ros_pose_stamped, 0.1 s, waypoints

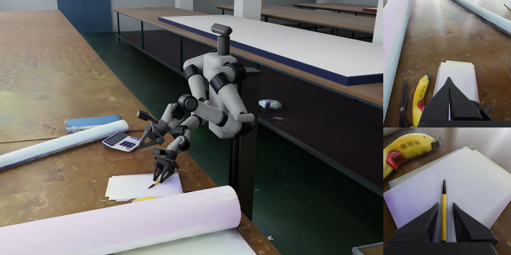R 462 339 17, 59 46 -66, 62 -79 1, 30. L 540 392 202, 76 -10 -64, -14 -99 0, 0. Base. Camera 848 1864 823, -31 -89 -34, -94 33 0
right_pose: {position: {x: 0.4624, y: 0.3389, z: 0.0170}, orientation: {x: -0.861, y: -0.299, z: -0.389, w: 0.132}}
right_gripper: {position: 0.0302}
left_pose: {position: {x: 0.5404, y: 0.3917, z: 0.2017}, orientation: {x: 0.903, y: -0.062, z: 0.424, w: 0.029}}
left_gripper: {position: 0.0000}
base: {forward: 0.0000, left: 0.0000, turn_left: 0.000}

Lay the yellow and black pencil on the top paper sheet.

right_pose: {position: {x: 0.4623, y: 0.3397, z: 0.0180}, orientation: {x: -0.862, y: -0.298, z: -0.390, w: 0.130}}
right_gripper: {position: 0.0316}
left_pose: {position: {x: 0.5409, y: 0.3919, z: 0.2029}, orientation: {x: 0.903, y: -0.062, z: 0.425, w: 0.028}}
base: {forward: -0.0002, left: 0.0002, turn_left: 0.000}
